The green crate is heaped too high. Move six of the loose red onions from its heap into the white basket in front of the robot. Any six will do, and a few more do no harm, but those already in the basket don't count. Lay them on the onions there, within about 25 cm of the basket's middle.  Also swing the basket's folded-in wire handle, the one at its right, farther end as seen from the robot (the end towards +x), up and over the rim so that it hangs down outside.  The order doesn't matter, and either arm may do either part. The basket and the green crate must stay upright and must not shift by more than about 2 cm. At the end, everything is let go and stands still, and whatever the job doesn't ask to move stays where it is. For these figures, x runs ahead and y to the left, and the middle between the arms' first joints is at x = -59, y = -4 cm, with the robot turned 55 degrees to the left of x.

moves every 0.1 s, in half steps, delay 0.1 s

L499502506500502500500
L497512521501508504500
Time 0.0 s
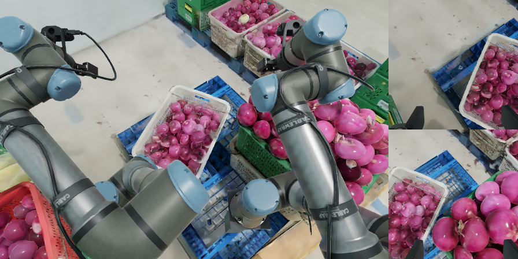C560 R570648390500588547600500499088 L402650388500589546600499501087

L493526546499518508500
L495542572498530514500
L501558595499538516500
L516574613501544520500
L532590624502550522500
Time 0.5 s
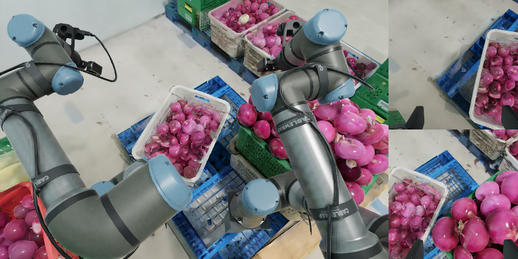C560 R570648390500588547600500499088 L402658402501589546598508482087

L553606629502554524500
L573618630502556524500
L595630625502556526500
L613634612504556526500
L628638593504556526500
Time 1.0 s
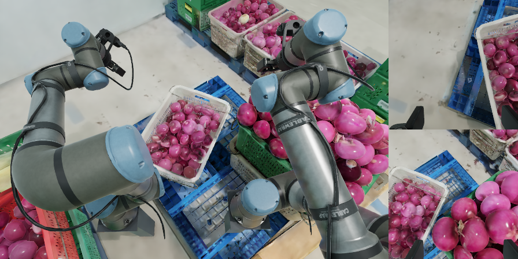C560 R570648390500588547600500499088 L416683431504589546579526444087

L633632572505552521500
L630624552505548519500
L621610535507542517500
L604594520505534515500
L580570509504526512500
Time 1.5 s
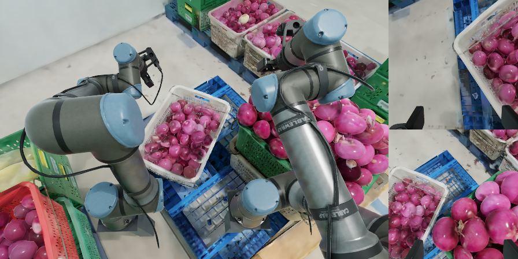C560 R570648390500588547600500499088 L445711445508587548548539421087

L549544504501516508500
L523520502503508504500
L506506501
hold
hold
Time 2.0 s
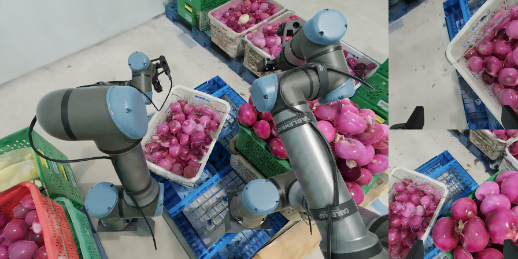C560 R570648390500588547600500499088 L453718446508587549538543418087

hold
L505506505
L516518522502506502500
L530538548509514503500
L548560571513524506500
L564584583517530507500
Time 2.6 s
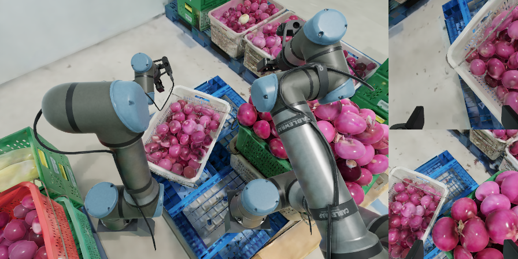C560 R570648390500588547600500499088 L457723451510585551533546417087

L579604587520534511500
L590626581522536513500
L600644569524538512500
L606658552524540512500
L606662530527540514500
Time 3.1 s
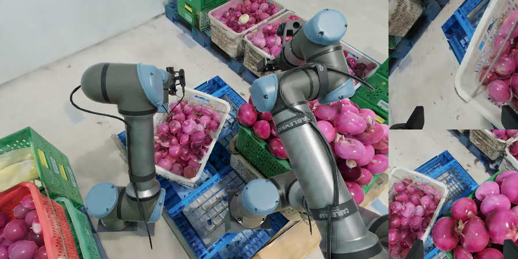C560 R570648390500588547600500499088 L475750469518577561506561421087

L601660508527538514500
L593654487524534512500
L581638475522530511500
L566616469518524509500
L548590470515520508500
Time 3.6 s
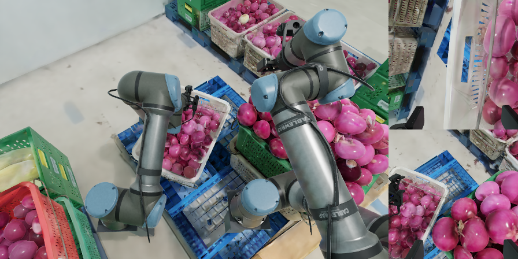C560 R570648390500588547600500499088 L496784468529567568479574436087

L529556479509512505500
L515524490504506501500
L506504497
hold
hold
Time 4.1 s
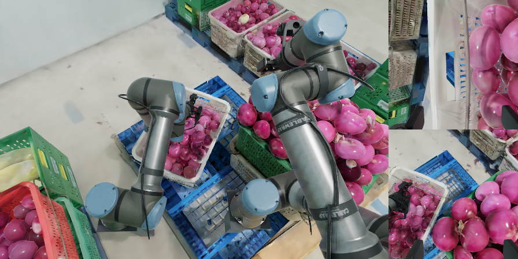C560 R570648390500588547600500499088 L501794465532565569473576441087

hold
L503506508500500500460
L508512513500500500460
L511518518500500500460
L511520518500500500469
L511520518500500500484
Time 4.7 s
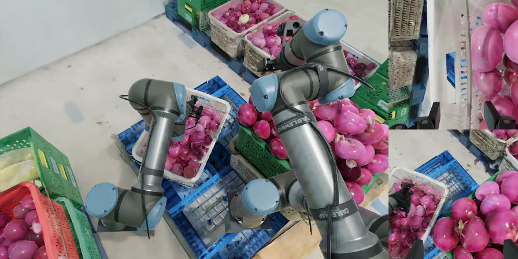C560 R570648390500588547600500499088 L503796467532564569473576442049

L511520518500500500494
L511518517
L511520518
L511520517
L511520518
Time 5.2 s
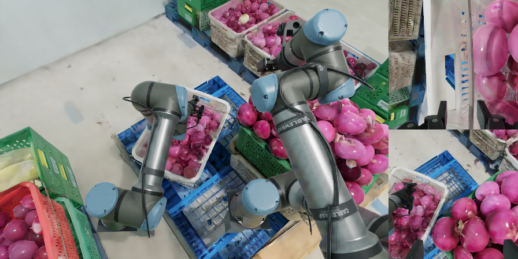C560 R570648390500588547600500499088 L505800471532564569473577442038

L511518517
L511518518
L508518515
L506514513
L506496509500500500476
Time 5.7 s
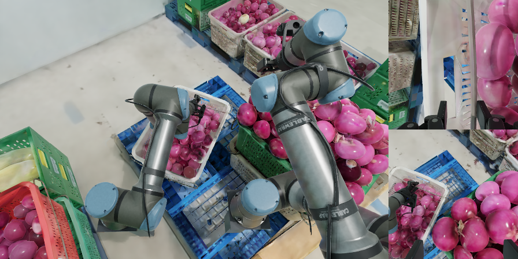C560 R570648390500588547600500499088 L507804475532564569473577442038

L503480508500500500476
L503480504500500500479
L503476506500498500494
L503472508
L503474508
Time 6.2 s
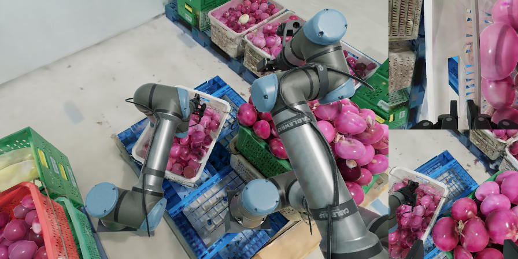C560 R570648390500588547600500499088 L508801476532565569473576441014

L503474508498500502500
L506474509494500503500
L506466515491500506500
L506468515488500504500
L509470517487500506500
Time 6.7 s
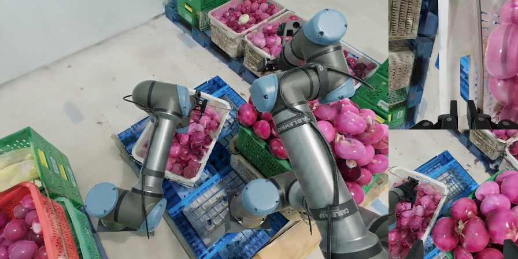C560 R570648390500588547600500499088 L509796478530568566472573438014

L509470521487500506500
L512472522485500508500
L510474525485502508500
L510478525481502509500
L510480527479500509500
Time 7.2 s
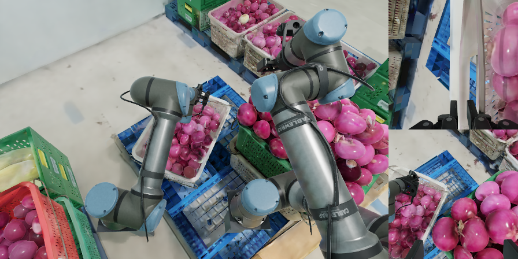C560 R570648390500588547600500499088 L511791482526578557468563429014

L512480526477500510500
L512482526480500511500
L512484526479500509500
L513488528479500509500
L513488528481500509500
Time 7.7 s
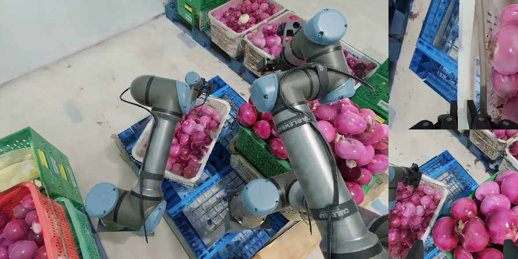C560 R570648390500588547600500499088 L513789487520588542463547420014

L515492530483500509500
L514500526489500506500
L515502528
L513504528
L513506530
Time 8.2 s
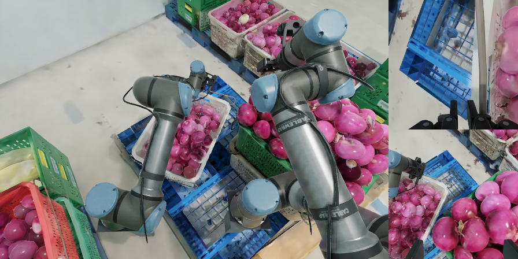C560 R570648390500588547600500499088 L516788494516593534461537416014

L509506519
L509510517
L509512519
L512516526
L512518524
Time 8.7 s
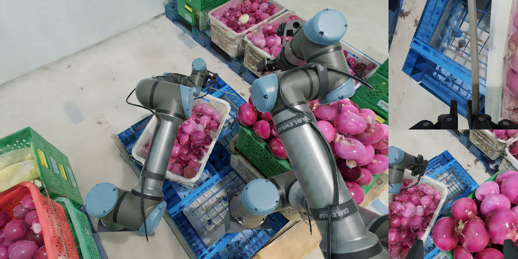C560 R570648390500588547600500499088 L518789499516593534461537416014

L512522522
L509524521
L509526519
L509526519
L506520511
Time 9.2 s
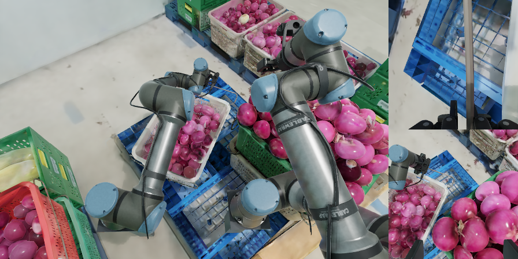C560 R570648390500588547600500499088 L521794504516593534461538416014

L503512506500500502536
L500506500500500502536
L500506500500500500534
L500500500500500500521
L499488494500500500509
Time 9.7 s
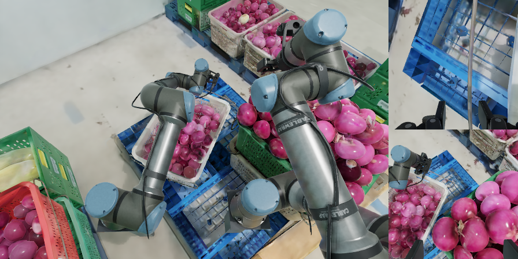C560 R570648390500588547600500499088 L521796506516593534461538416046

L494478491
L494468489
L495464493
L497464494
L498462500
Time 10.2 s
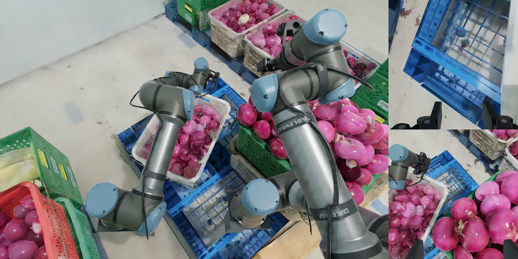C560 R570648390500588547600500499088 L521792503515593534461537416050

L498474502
L498474502
L498472500
L498474502
L498486502
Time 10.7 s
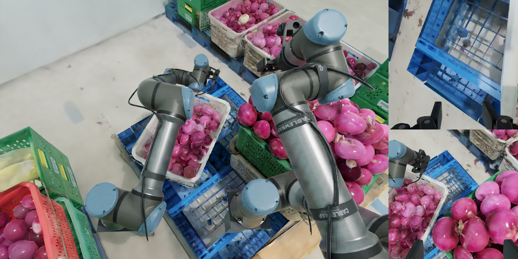C560 R570648390500588547600500499088 L521786503515593534461537416050

L498496502
L498496502
L498496502
L498496502
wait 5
L494492503500498498500
L475470508498494498500
L446438517497486494500
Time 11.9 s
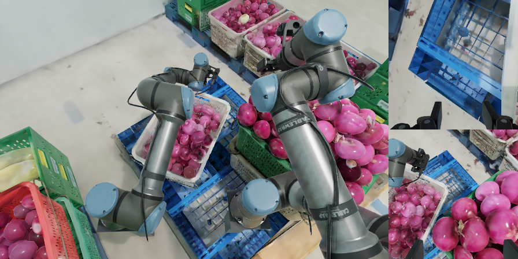C560 R570648390500588547600500499088 L520783504515593534462538416050

L415404524497478494500
L385372527496472490500
L358344523494466489500
L332322513494460487500
L313304496494454485500
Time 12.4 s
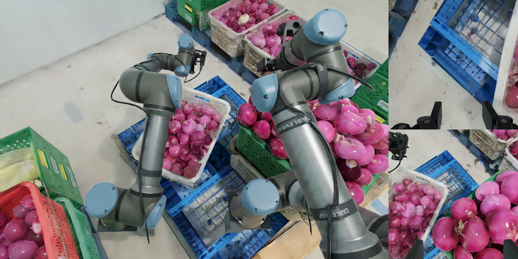C560 R570648390500588547600500499088 L496757509514593534482537409050

L297290474495450483500
L287282447495446481500
L362360457498464488500
L361360439496462488500
L348350411495456485500
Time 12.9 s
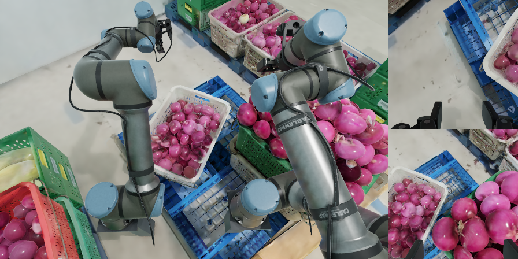C560 R570648390500588547600500499088 L455714503513592536519534408050

L363366419496462486500
L375372403498460486500
L371368375497454484500
L384382385498458486500
L403394376500460486500
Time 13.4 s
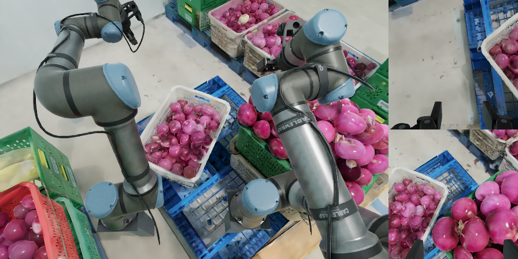C560 R570648390500588547600500499088 L423682479510592538553528420050

L407398351499456484500
L385368288498438478500
L414390289498438478500
L439416293500440478500
L462438303503444479500
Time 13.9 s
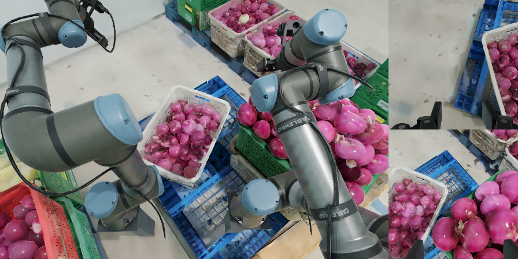C560 R570648390500588547600500499088 L402657440507591541583518447050

L481458319503448479500
L497474341501450482500
L508488359501454484500
L516500382502460486500
L519506404502468488500
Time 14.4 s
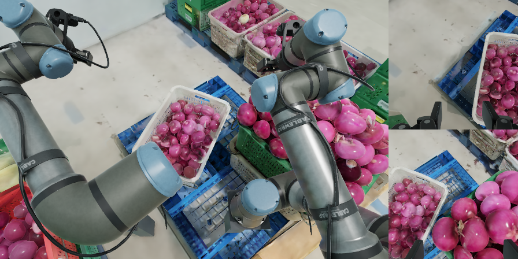C560 R570648390500588547600500499088 L399649402502589545599505484050

L517510426502474489500
L514510447501480492500
L509508468501488494500
L504506487
L502504498
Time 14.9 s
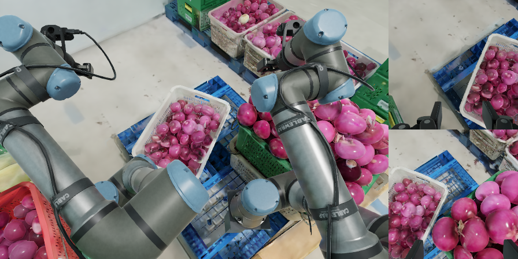C560 R570648390500588547600500499088 L402650388500589546600499501050

L500504502
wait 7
R503500504498500498500
R512500514491496495500
R527502530482492489500
R542504546473488486500
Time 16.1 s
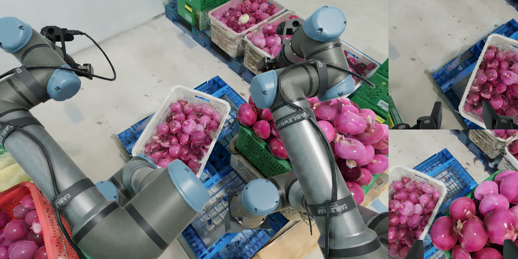C560 R572648391502590544600498501088 L402650388501589546600498501050

R558512560465484485500
R576522569459482486500
R593534574454478491500
R607548576451476498500
R623564571448476506500
